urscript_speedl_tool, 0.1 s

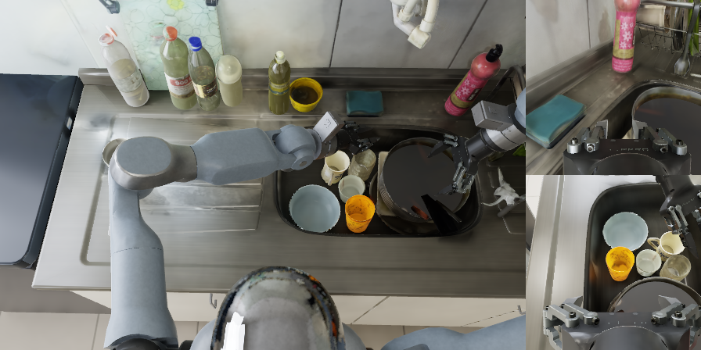R 375 893 430, -40 92 -4, 3 6 100, 102. L 275 977 601, 76 50 41, 48 0 -88, 35. Camera 1209, -2 90 44, 100 3 0

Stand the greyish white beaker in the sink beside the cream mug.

speedl(in_tool([0.000, 0.000, 0.000, 0.00, 0.00, 0.00]), a=5) # right
rq_move(0) # right
speedl(in_tool([-0.056, -0.064, -0.047, 0.07, -0.19, -0.02]), a=5) # left
rq_move(170) # left
